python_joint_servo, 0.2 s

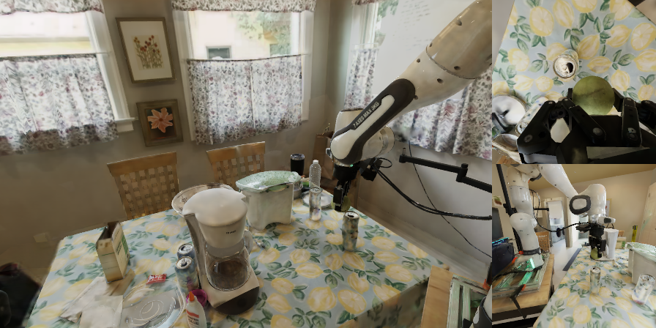R joints 0 0 -27 -142 -1 144 -31, 427 -220 215, 2 -2 -100, -11 99 -2, 66. Camera 171 552 702, 63 -68 -38, -75 -66 -6
arm.servo_j([-0.004, -0.003, -0.470, -2.473, -0.025, 2.515, -0.547])
arm.gripper.move(0.066)

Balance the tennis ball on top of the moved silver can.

arm.servo_j([-0.013, -0.011, -0.477, -2.464, -0.027, 2.471, -0.560])
arm.gripper.move(0.055)
